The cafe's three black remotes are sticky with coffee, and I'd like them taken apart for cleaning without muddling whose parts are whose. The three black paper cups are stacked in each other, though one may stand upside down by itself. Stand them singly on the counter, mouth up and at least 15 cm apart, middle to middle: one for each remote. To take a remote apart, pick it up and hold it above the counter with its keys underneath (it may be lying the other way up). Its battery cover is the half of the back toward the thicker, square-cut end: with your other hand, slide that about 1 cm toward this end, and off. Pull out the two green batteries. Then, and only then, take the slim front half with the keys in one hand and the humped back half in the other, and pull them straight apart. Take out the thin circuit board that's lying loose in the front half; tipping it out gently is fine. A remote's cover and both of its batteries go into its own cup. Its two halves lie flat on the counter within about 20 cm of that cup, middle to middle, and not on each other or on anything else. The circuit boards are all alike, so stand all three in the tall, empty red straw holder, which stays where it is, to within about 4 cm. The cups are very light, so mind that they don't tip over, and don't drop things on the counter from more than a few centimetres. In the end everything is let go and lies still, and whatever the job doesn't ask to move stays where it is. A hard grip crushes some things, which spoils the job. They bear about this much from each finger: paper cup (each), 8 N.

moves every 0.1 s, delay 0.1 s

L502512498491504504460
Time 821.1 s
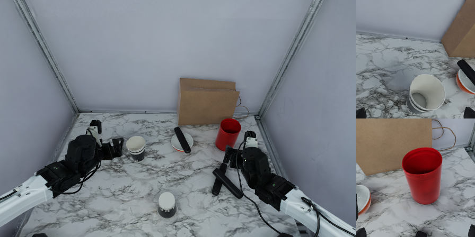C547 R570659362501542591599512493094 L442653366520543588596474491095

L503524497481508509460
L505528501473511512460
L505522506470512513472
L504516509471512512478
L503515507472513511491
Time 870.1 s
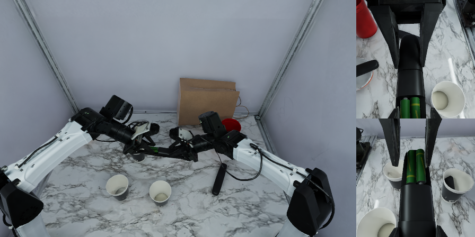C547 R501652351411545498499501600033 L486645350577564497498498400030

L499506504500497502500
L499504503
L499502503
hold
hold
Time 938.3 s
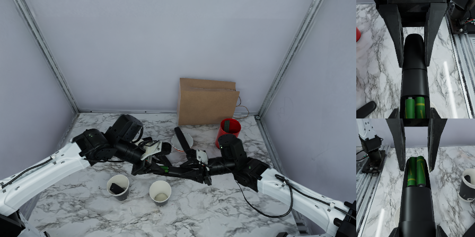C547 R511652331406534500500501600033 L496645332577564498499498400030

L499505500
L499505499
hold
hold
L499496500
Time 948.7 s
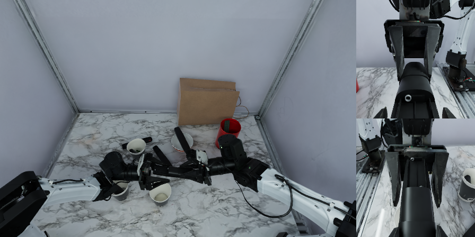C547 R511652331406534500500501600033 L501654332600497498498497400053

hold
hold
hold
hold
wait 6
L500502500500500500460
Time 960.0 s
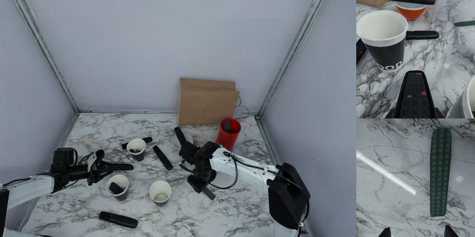C547 R532694344501600500575499566049 L435697353580544542549493413036

R492501544501497502500 L478544505510498503500
R494498523501497501500 L479531504508497503500
R494495510501497501500 L481527501504496504500
R496494503 L486514504504496504500
R497495502 L489504506504497503500
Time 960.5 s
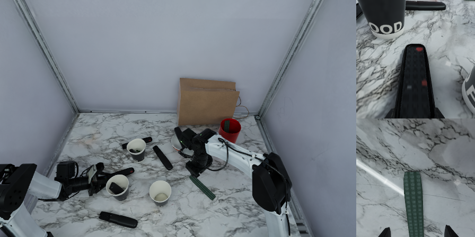C547 R532696352501600500574499567049 L431710351579544542550493414036

R496495503 L491499508505497503500
R496495503 L491498508504497503500
R496495503 L492498508504497503500
R497496502 L492498508504497503500
R498498501 L493498507503498502500
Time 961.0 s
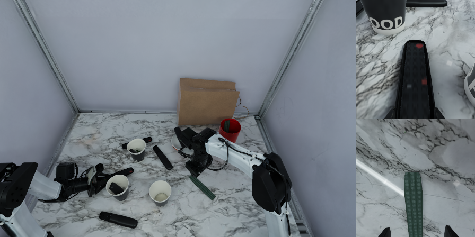C547 R531694353500600501574499568049 L430711351578544543551495414036

L495498506503498502500
L497498505502499501500
L499498504
L499498503
L499498503
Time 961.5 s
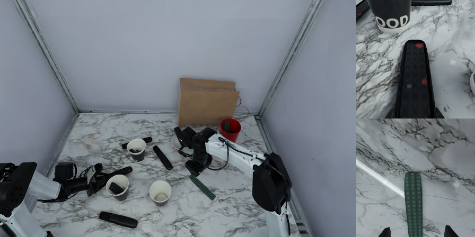C547 R531694353500600501573499568049 L429711352577545545552497415036

L500498503
L500498503
L500498502
L500498502
L500498501
L500498501
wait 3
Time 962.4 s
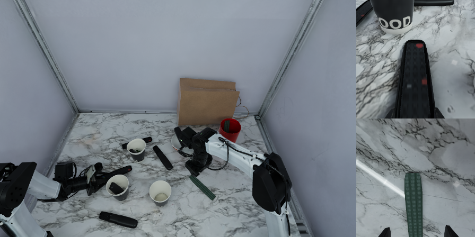C547 R531694353500600501573499568049 L429710353577545546552498415036

hold
R498513499495499496500 L501500499500500500515
R496526498491498493500 L501500499500500500515
R494541500490498491500 L501500499500500500512
R495549499489497490500
R497541499493498494500
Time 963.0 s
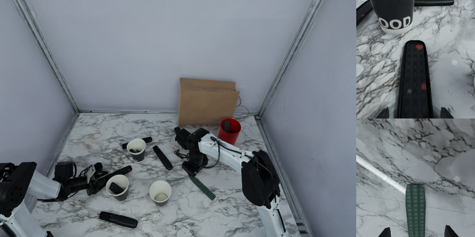C547 R528705354507599493573500569049 L429710353577545546552498415050

R497531502498498498500
R501519500500499499500 L500497494497501500500
R503514498500499500500 L499494489494501500500
R505513495 L496484487494501499500
R506512494498499498500 L494477487494501499500
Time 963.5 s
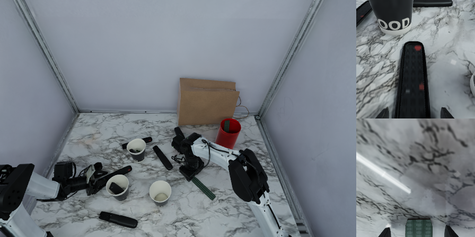C547 R527712354509599491572500570049 L428708352577546545552497415050

R505508495 L492472493498501499500
R505508495 L493470498502501499500
R505508495 L497481497
R505508495 L500492495498502498500
R505507495 L502501494496503498500
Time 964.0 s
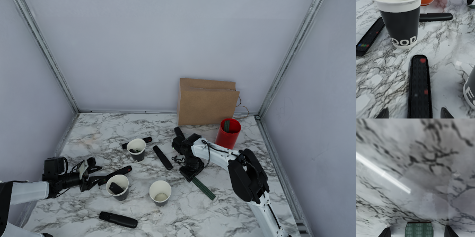C547 R527713354509599491572500570049 L425697352575545549554501416050

R506507495 L502502495497502498500
R506507494498500498500 L501500497498502498500
R506507494498500498500 L501500498
R506507494498500498500 L501500498
R506507494498500497500
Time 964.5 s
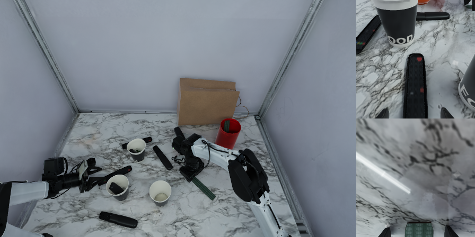C547 R527713354509599491571500570049 L425698351576545547553498415050

R506507494498500497500
R506507494498500497500
R506507494498500498500
R505507495498500498500
R505507495498500498500
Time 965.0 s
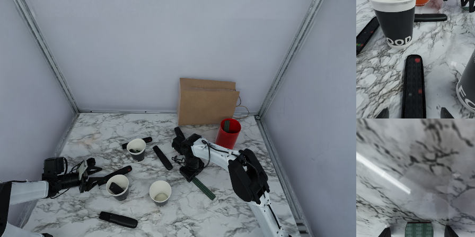C547 R527713354508599492571500570049 L426698351577545546552497415050

R505507495498500498500
R505507495498500498500
R505507495498500498500
R505507495498500497473
R505507495498500497473
R505507495498500498482
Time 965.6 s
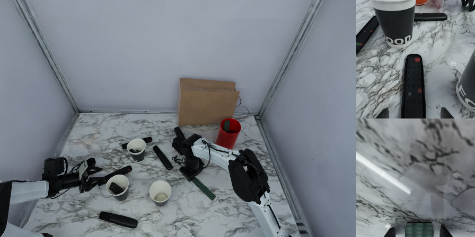C547 R527713354508599491571500570026 L426698351577545546552497415050

R505506496498500498500
R505506496498500498500
R505506496498500498500
R506489496499501497507
R508473495500502497500
R513449508508506502500
R515426522517509507500
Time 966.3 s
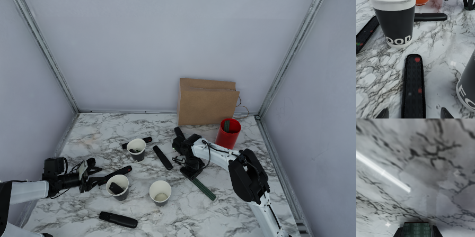C547 R529712352511599489571500570026 L426698351577545546552497415050

R518405539526512513500
R524395549530514515500
R531400555530516515500
R534411556529516514500
R531416560529516514500
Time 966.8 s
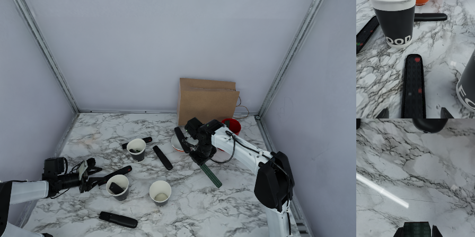C547 R539682367496599515581494558026 L426698351577545546552497415050

R529413563532515515500
R529406567534514517500
R532403567536514517500
R536402570537514518500
R537403570537513517500
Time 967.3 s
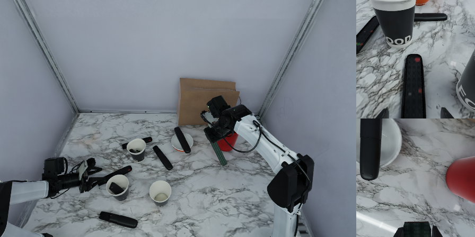C547 R549664386488590541590493543026 L426698351577545546552497415050

R539404573538513518500
R539403575540512518500
R542416577540512517500
R544430578539512516500
R533459560532509513500
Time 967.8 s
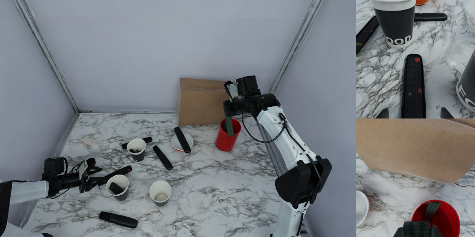C547 R568642414485565574597496522026 L426698351577545546552497415050

R523481542526507510500
R510503519519504507500
R503506506517502506500
R504497501519502506500
R504489501521502507500
